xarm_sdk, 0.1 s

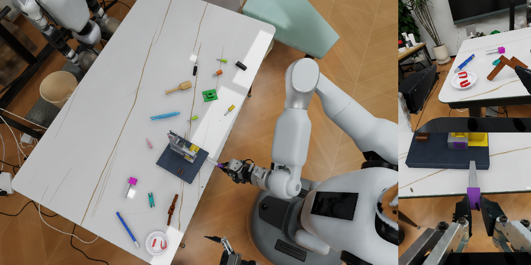R 443 -13 44, 69 -4 -73, -6 -100 1, 18. L 399 313 139, 100 9 -3, 8 -97 -24, 102. Camera 450 205 1100, 13 -28 -95, -91 -41 0
right.set_servo_cartesian([443.0, -13.5, 43.7, 179.4, -43.4, -2.8])
right.set_gripper_position(147)
left.set_servo_cartesian([398.8, 313.4, 138.6, -98.2, -76.2, -77.0])
left.set_gripper_position(850)

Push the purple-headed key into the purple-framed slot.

right.set_servo_cartesian([471.2, 6.6, 32.9, 179.5, -44.5, -5.9])
right.set_gripper_position(0)
